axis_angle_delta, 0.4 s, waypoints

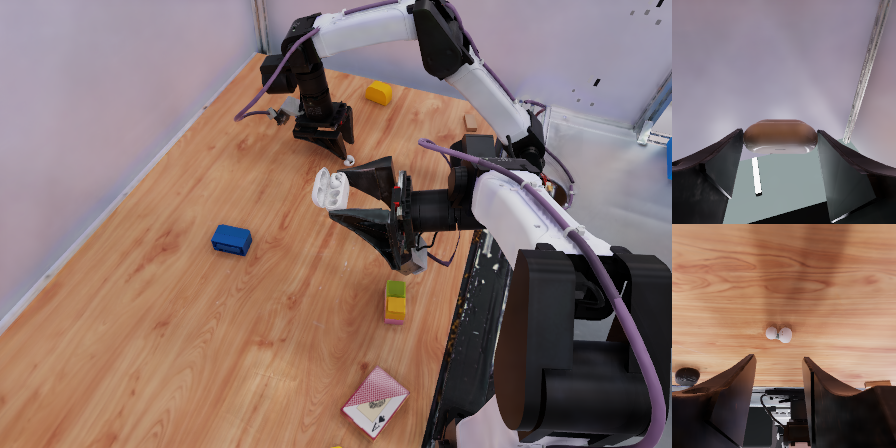R 377 -233 44, -20 -1 -98, 5 -100 0, 46. L 260 78 255, 94 25 -24, -25 97 4, 68. Camera 128 441 700, 22 -57 -79, -93 -37 0

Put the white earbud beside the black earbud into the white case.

right position: 0.1 0.0 -3.0; rotation: 0.36 0.28 -0.89 0.3; gripper: 4.8
left position: 0.0 0.0 -0.1; rotation: 0.14 0.98 -0.16 0.5; gripper: 5.2
